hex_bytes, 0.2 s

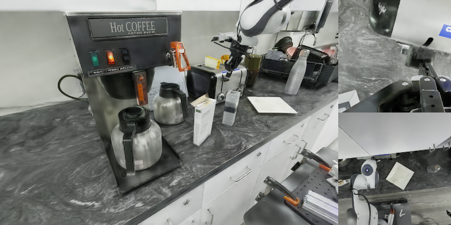R 289 243 797, -12 97 22, 74 -6 67, 0. Camera 426, -1 49 87, 100 3 0

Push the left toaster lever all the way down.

7FC8027FB800800800FFA
